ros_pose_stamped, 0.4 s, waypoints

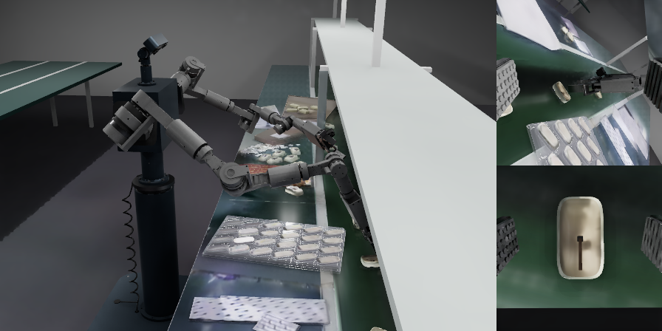R 755 -360 65, 45 11 -89, 24 -97 0, 79. L 662 18 247, 55 -83 -13, -46 -43 78, 79. Camera 504 -1776 834, -9 93 -34, 99 10 0
right_pose: {position: {x: 0.7548, y: -0.3601, z: 0.0653}, orientation: {x: -0.964, y: -0.118, z: -0.236, w: 0.027}}
right_gripper: {position: 0.0794}
left_pose: {position: {x: 0.6616, y: 0.0182, z: 0.2472}, orientation: {x: 0.751, y: -0.031, z: 0.388, w: 0.533}}
left_gripper: {position: 0.0791}

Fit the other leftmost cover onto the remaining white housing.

right_pose: {position: {x: 0.6963, y: -0.3068, z: 0.0628}, orientation: {x: -0.921, y: -0.309, z: -0.232, w: 0.057}}
right_gripper: {position: 0.0804}
left_pose: {position: {x: 0.6617, y: 0.0181, z: 0.2474}, orientation: {x: 0.751, y: -0.031, z: 0.388, w: 0.533}}
left_gripper: {position: 0.0806}
